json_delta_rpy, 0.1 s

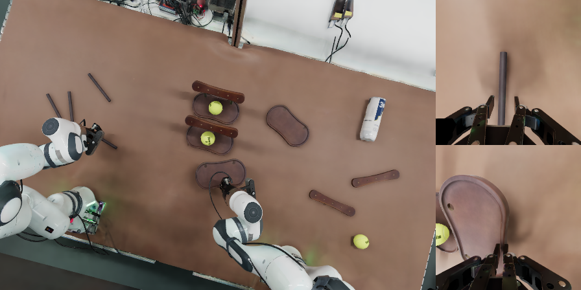R 258 -123 113, 9 33 -94, -89 -41 -22, 7. L 310 532 29, -2 -12 -99, -97 24 -1, 37. Camera 367 -64 1436, 6 1 -100, 28 -96 1

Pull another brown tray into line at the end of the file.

{"right": {"position": {"x": -2.7, "y": 12.4, "z": -3.6}, "rotation": {"roll": 0.6, "pitch": -0.7, "yaw": -2.3}, "grip": 0.00}, "left": {"position": {"x": -0.3, "y": 0.0, "z": -0.4}, "rotation": {"roll": -0.1, "pitch": 0.0, "yaw": -0.3}}}
